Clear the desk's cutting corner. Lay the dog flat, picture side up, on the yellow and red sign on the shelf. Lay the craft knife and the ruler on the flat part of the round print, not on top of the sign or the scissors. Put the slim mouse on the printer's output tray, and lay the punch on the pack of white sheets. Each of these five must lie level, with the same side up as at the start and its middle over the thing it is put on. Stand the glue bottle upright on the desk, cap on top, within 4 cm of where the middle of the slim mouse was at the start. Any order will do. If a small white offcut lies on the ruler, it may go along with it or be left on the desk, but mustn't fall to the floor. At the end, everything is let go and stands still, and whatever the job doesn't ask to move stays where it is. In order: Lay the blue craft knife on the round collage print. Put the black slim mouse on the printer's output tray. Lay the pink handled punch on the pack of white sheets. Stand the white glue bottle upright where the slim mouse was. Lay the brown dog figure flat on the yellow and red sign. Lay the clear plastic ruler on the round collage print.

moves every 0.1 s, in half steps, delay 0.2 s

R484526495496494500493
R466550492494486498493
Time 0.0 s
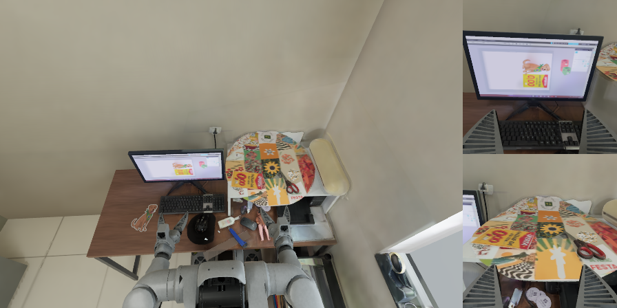C551 R553769379498536593600496504119e577728216 L425771371499540592600498502119e412727208

R468544494496488498500
R468540496496488498490
R460548494494486498490
R456558492494484498495
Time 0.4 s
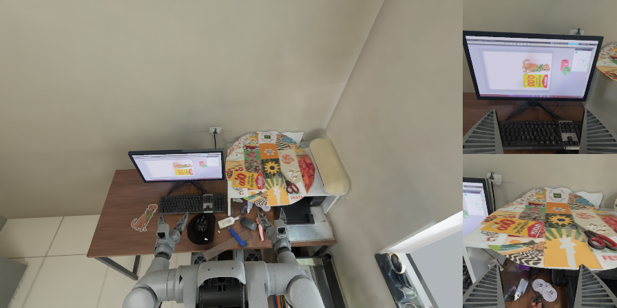C551 R548777378492540592599495510110e579729217 L425771371499540592600498502119e412727208

R470540494496488498500
R470538496496488498490
R460548494494486498490
R456560492494484498495
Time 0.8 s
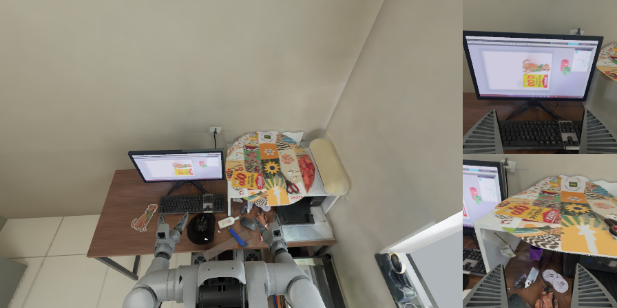C551 R542787376485544589598494519099e582731219 L425771371499540592600498502119e412727208

R472540495496488498500
R472538497496488498490
R462550494494486498490
R458560494492484498494
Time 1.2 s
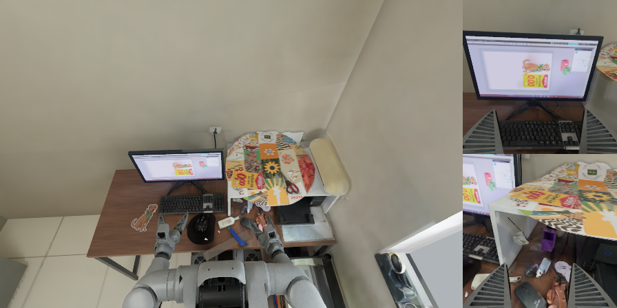C551 R535797374478547585596494528089e585733223 L425771371499540592600498502119e412727208

R474540497496488498500
R472540497496488498490
R462552492494484498490
R458558494494482498495
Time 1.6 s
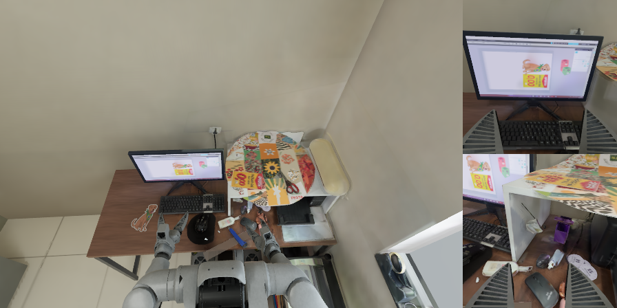C551 R528807372471551581593495537078e587737228 L425771371499540592600498502119e412727208

R474540499496490498500
R476540499496490498490
R466552494494486498490
R460562494494482496495
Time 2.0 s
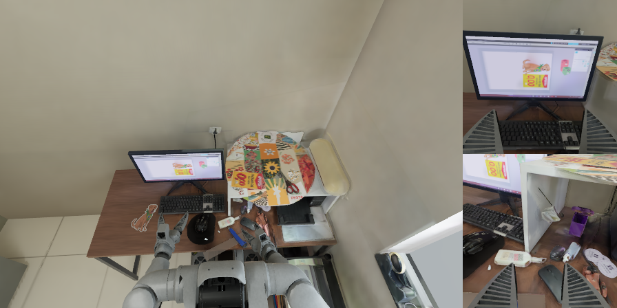C551 R520817370464555575589496546065e589742233 L425771371499540592600498502119e412727208

R476538499496488496500
R480534501496490498491
R472540495496490498491
R476540497496490498495
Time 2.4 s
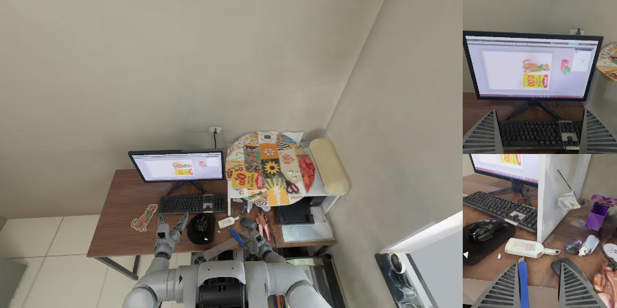C551 R515826369458558570585496553058e590746238 L425771371499540592600498502119e412727208

R482530501496492498500
R488522501498494498500
R488518499498494498495
R488516499498494498495
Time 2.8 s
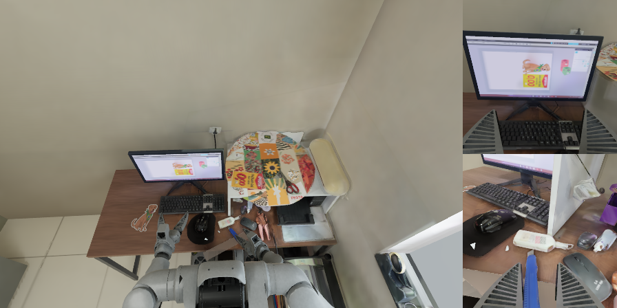C551 R510833368455561566581497558051e589749242 L425771371499540592600498502119e412727208

R490514499
R494512500500496500500
R494512498
R492508500500496500500
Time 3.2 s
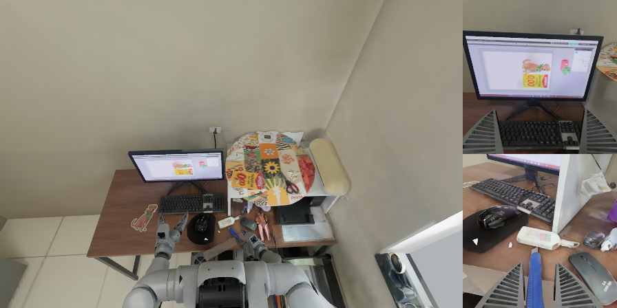C551 R508836367454562564580497560046e589751244 L425771371499540592600498502119e412727208

R490506501
R492508502
R496508500498498498500
hold
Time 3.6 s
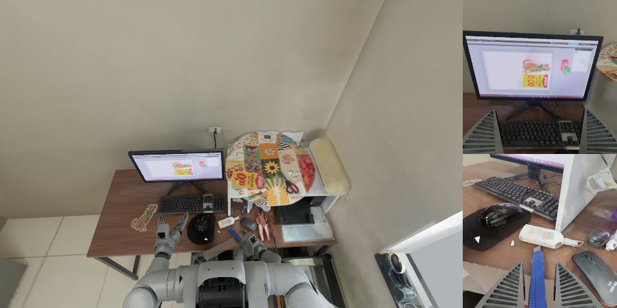C551 R507838367453562563579498562046e589751245 L425771371499540592600498502119e412727208

R496498502
R496498500
R496498500
hold
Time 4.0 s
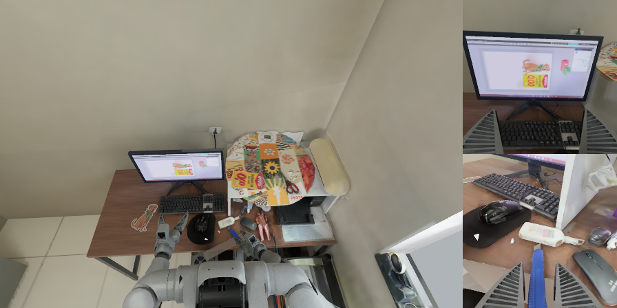C551 R507839367453563562578497562046e589752246 L425771371499540592600498502119e412727208

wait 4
R496522504
R489544509
R491548520
R493540524
R497522518504500500464
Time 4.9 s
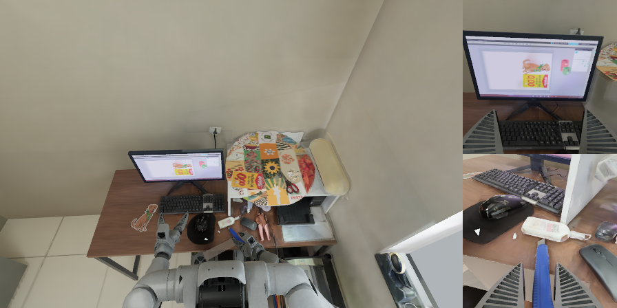C551 R505845367452564561578498563046e587754247 L425771371499540592600498502119e412727208

R501504512502500500464
R502498504502500500480
R502498502502500500480
R502498502502500500480
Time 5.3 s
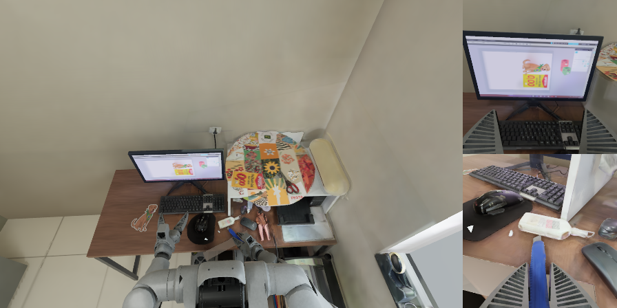C551 R504849369452563561578498563030e585757249 L425771371499540592600498502119e412727208

R513492491
R521484479
R517462479
R509446484
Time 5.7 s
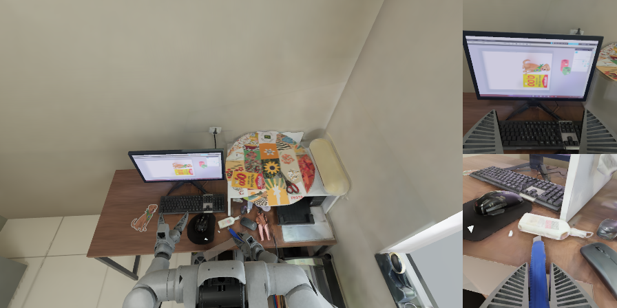C551 R505848368452562562578497563030e586756248 L425771371499540592600498502119e412727208

R507450488
R505460488
R504480492
R504494494
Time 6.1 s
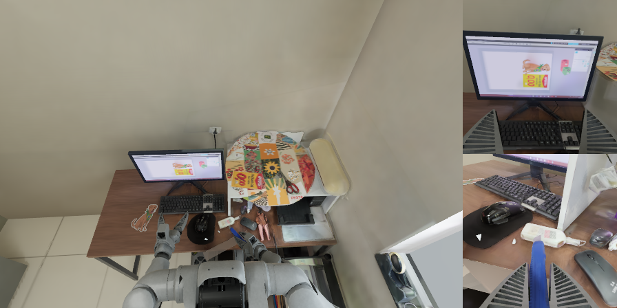C551 R507838366452562562577497563030e589751245 L425771371499540592600498502119e412727208

R506502498
R504502500
R504502500
R506502500
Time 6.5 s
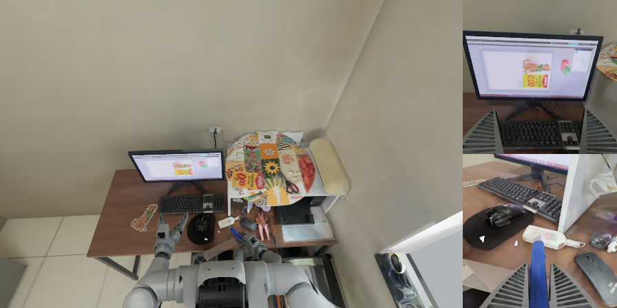C551 R507836365452562562577497563030e590750245 L425771371499540592600498502119e412727208

hold
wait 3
R508466508
R513432515
R515404515
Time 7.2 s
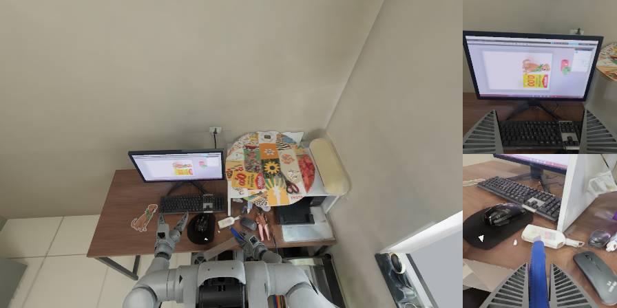C551 R509834367452562562578497563030e592749245 L425771371499540592600498502119e412727208

R517394513
R513388513
R513390511
R515390513
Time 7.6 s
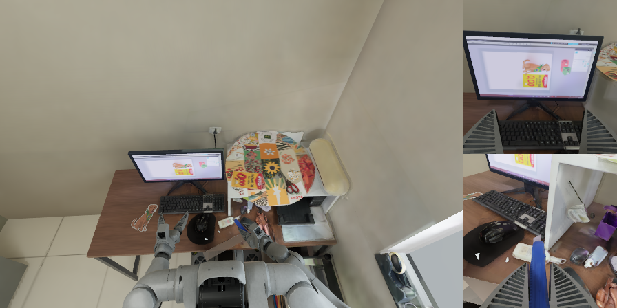C551 R513815371453562563578497562030e595746246 L425771371499540592600498502119e412727208

R515390515
R523390529500502502490
R530390542500506502490
R543402560502512500490
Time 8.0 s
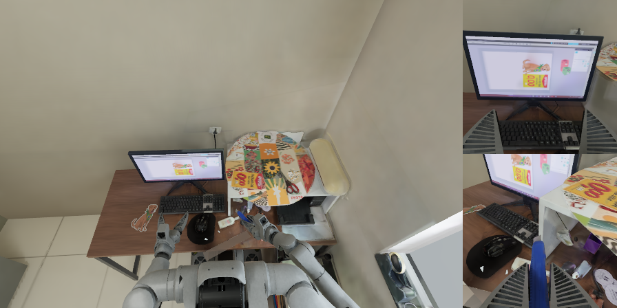C551 R518794374453563562578498562030e597748252 L425771371499540592600498502119e412727208

R554408579506518498490e505530626
R554432581506518498490e521502601
R556460577504518496490
R550474571502518498490
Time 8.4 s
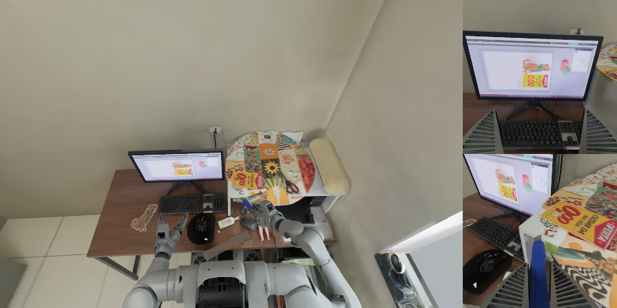C551 R525777384457563565583499555030e596756270 L425771371499540592600498502119e412727208

R530482548502512500490e533470526
R532490548502514500490e544458510
R539502552500518500490
R545504560500520500490
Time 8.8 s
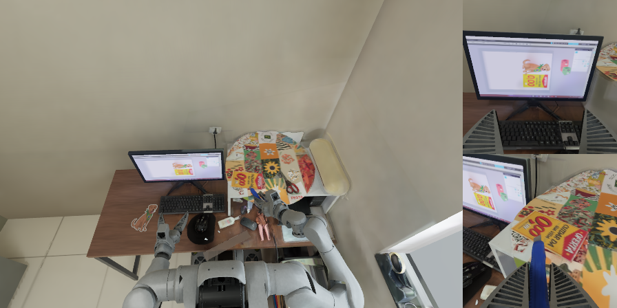C551 R534772396466562570589498546030e600753281 L425771371499540592600498502119e412727208

R530496548502514500490e525470515
R529496550502514500490e527466515
R537510552500518500490
R545508562502522500490
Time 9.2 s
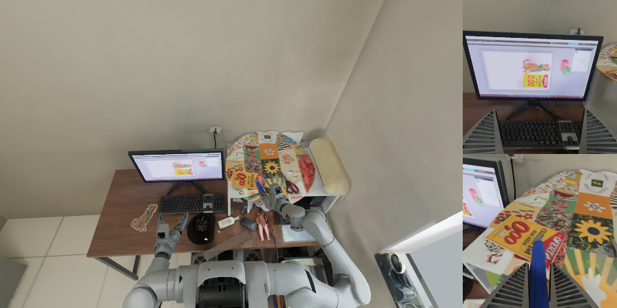C551 R542773407475563574594497534030e605748285 L425771371499540592600498502119e412727208

R530496548502514502490
R529494550502514502490
R539502558502518500490
R543498564504520500490
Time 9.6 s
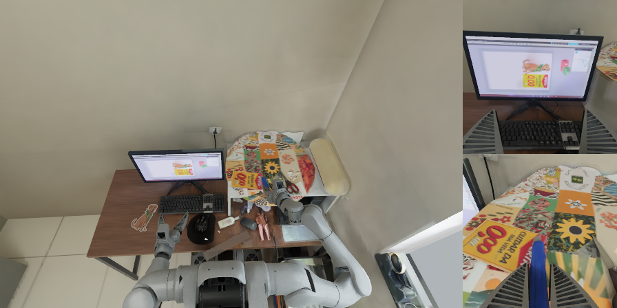C551 R550776416484563576597498523030e606746289 L425771371499540592600498502119e412727208

R530492548504514500490e505488526
R524494539502512500490e507488522
R524502537502512500490
R524498537502512502490
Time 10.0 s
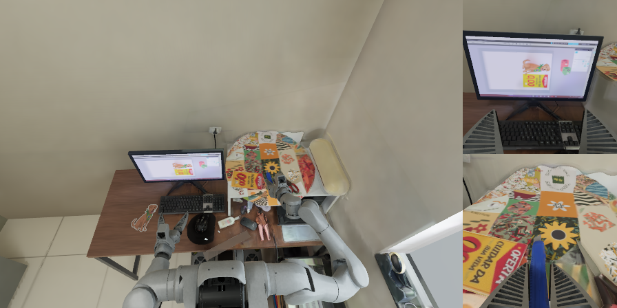C551 R556777424492563577599497513030e606746294 L425771371499540592600498502119e412727208

R520496531502510502490
R511496523502506502490
R503502514e506492502
R503508510e506492498
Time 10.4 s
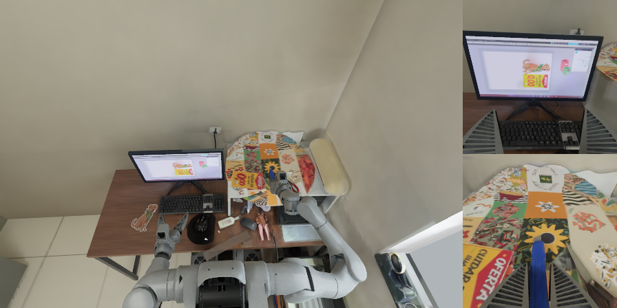C551 R560778430497563577600497506030e605745297 L425771371499540592600498502119e412727208

R504510508
R502514504500502500490
R500512504
R502510506
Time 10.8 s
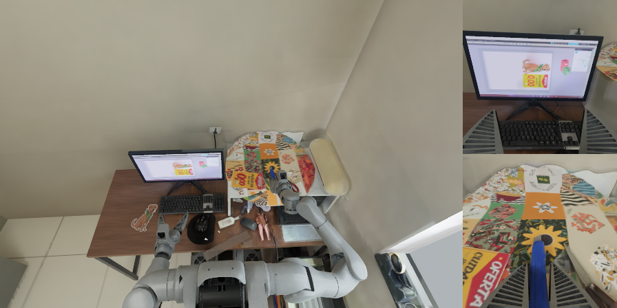C551 R561780431497563578600497505030e606745297 L425771371499540592600498502119e412727208

R502508506
R498506504
R496504504502502502514
R496504502500502502513
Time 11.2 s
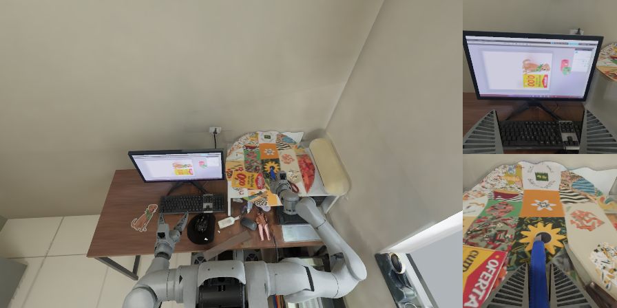C551 R562781432498563578600497505030e605746297 L425771371499540592600498502119e412727208

R498502500500500500511e506492500
Re508490500
hold
R496502500
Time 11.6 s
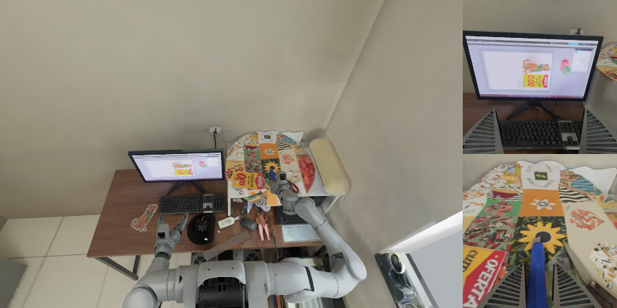C551 R562782432499562578600497504040e605746297 L425771371499540592600498502119e412727208

R496502500
hold
hold
hold
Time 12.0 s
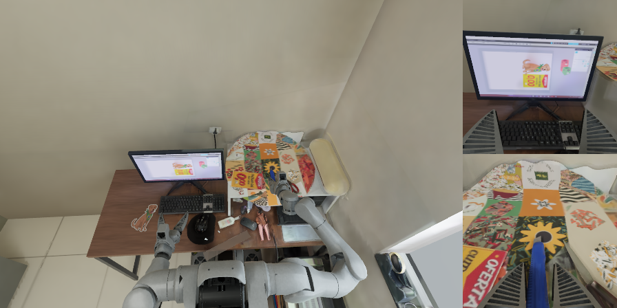C551 R561782432499562578600497504040e606745297 L425771371499540592600498502119e412727208

hold
R499476484
R498452466
R493464446500494498508
R486490429498488498508
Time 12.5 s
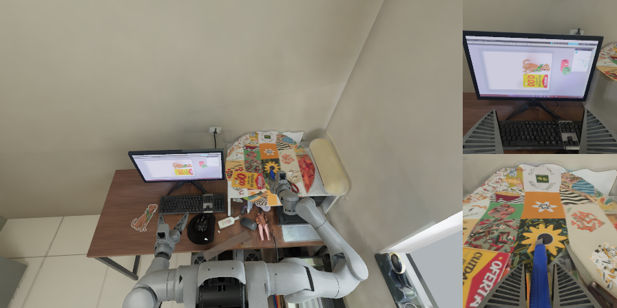C551 R561778431498562578600498504040e607744296 L425771371499540592600498502119e412727208

R480510423494488498505e515488439
R476518419494488500508e509494436
R476516421496486500508
R476522417496486500505
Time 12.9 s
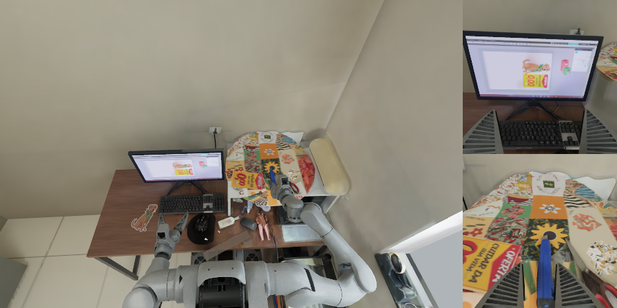C551 R558772419494561579599498510048e609742288 L425771371499540592600498502119e412727208

R485518443496492498500
R485516443496492500508
R485506437498490498508
R480512421496488500505
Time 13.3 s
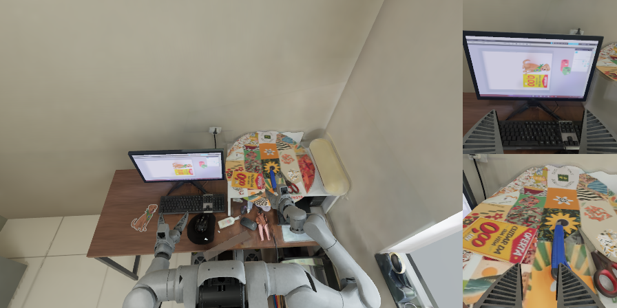C551 R554773406487562578598497519056e608744275 L425771371499540592600498502119e412727208

R487512447498492500500
R487518447498492500510
R483516437498488498509e485492433
R478520423496484498505e484482419
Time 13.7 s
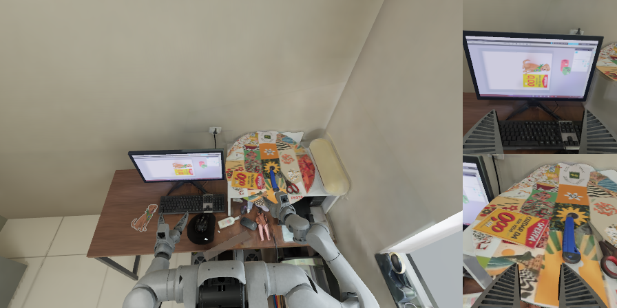C551 R550774396482562576597498525062e605745265 L425771371499540592600498502119e412727208

R487520447496490500500
R484534453496488500510
R479540451498482498510
R469548440496478500506
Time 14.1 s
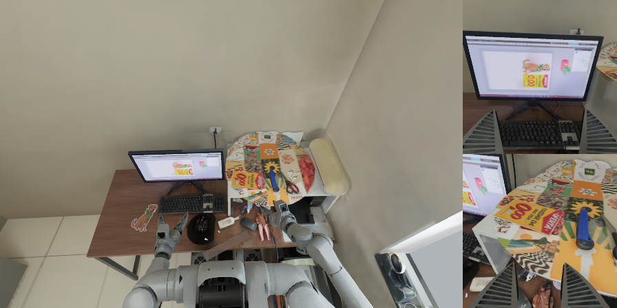C551 R546777385475562574594497534069e602743253 L425771371499540592600498502119e412727208

R468560456496476502500
R471570472496476502500
R477574483496476500500e526464499
R478574497498478498500e531476524
